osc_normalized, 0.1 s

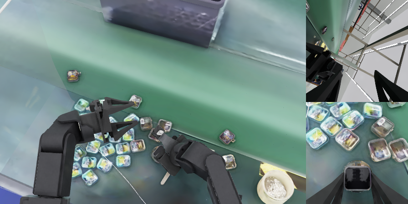R 499 142 25, 17 59 -79, 96 -27 0, 42. L 512 238 184, 63 -78 -2, 43 32 84, 56. Camera 108 7 1054, 46 19 -87, 39 -92 0

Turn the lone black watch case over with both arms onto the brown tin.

[0.000, -0.001, -0.015, 0.000, 0.000, 0.000, 0.33, 0.000, 0.000, 0.000, 0.000, 0.000, 0.000, -0.15]
